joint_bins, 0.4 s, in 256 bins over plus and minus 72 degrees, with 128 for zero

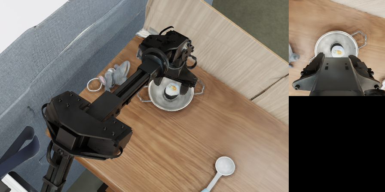R joints 6 40 -17 0 64 -10, 431 45 64, 2 -1 -100, 28 -96 2, 50. Camera 110 -144 803, 32 26 -91, 63 -77 0

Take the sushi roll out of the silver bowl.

128 135 129 128 120 128 221
